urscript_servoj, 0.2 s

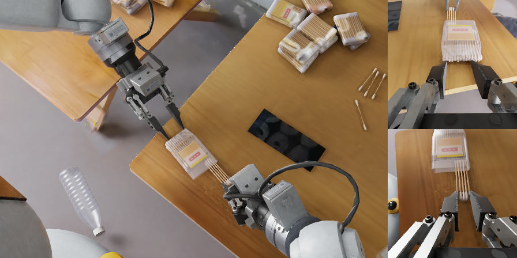R joints -39 30 -27 96 27 -10 -38, 387 -128 20, 18 68 -71, 97 -26 -1, 19. L joints 12 -51 58 -67 -40 -22 54, 408 26 8, -17 -86 -49, -98 19 0, 36. Camera 126 -257 974, 30 24 -92, 63 -77 0
servoj([-0.6781, 0.5296, -0.4651, 1.6708, 0.4638, -0.1822, -0.6698]) # right
rq_move(206) # right
servoj([0.2085, -0.8874, 1.0127, -1.1609, -0.6925, -0.3779, 0.9505]) # left
rq_move(161) # left

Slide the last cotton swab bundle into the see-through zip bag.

servoj([-0.6711, 0.5394, -0.4662, 1.6701, 0.4614, -0.1921, -0.6713]) # right
rq_move(220) # right
